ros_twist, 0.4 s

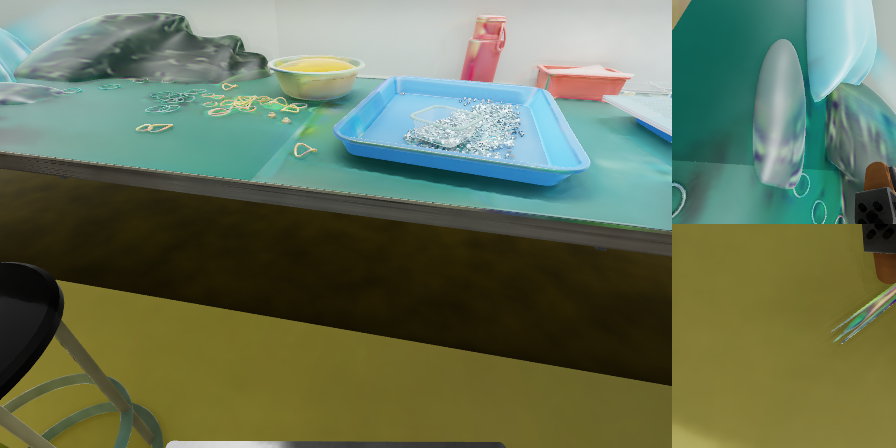R 224 -767 12, -9 4 -99, 59 80 -3, 32, tips -97 -79 144, -92 -108 146, -68 -127 145, -38 -90 41, -19 -109 34. L 792 655 989, 58 5 -81, 63 60 49, 48, tips -95 74 149, -102 123 152, -77 141 150, -38 91 41, -19 109 34. Base. Camera 93 2 983, 81 0 -59, 0 -100 0

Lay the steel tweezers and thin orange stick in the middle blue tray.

right_twist: {linear: {x: -0.003, y: 0.000, z: -0.004}, angular: {x: 0.00, y: 0.00, z: -0.02}}
right_gripper: {position: 0.031}
right_thumb: {thumb_x: 0.000, thumb_y: 0.000, thumb_z: 0.000}
right_index: {index_x: 0.000, index_y: 0.001, index_z: -0.003}
right_middle: {middle_x: 0.000, middle_y: 0.000, middle_z: 0.000}
right_ring: {ring_x: 0.000, ring_y: 0.000, ring_z: 0.000}
right_little: {little_x: 0.000, little_y: 0.000, little_z: 0.000}
left_twist: {linear: {x: 0.000, y: 0.000, z: 0.000}, angular: {x: 0.00, y: 0.00, z: 0.00}}
left_gripper: {position: 0.048}
left_thumb: {thumb_x: 0.000, thumb_y: 0.000, thumb_z: 0.000}
left_index: {index_x: 0.000, index_y: 0.000, index_z: 0.000}
left_middle: {middle_x: 0.000, middle_y: 0.000, middle_z: 0.000}
left_ring: {ring_x: 0.000, ring_y: 0.000, ring_z: 0.000}
left_little: {little_x: 0.000, little_y: 0.000, little_z: 0.000}
cmd_vel: {linear: {x: 0.000, y: 0.000}, angular: {z: 0.000}}
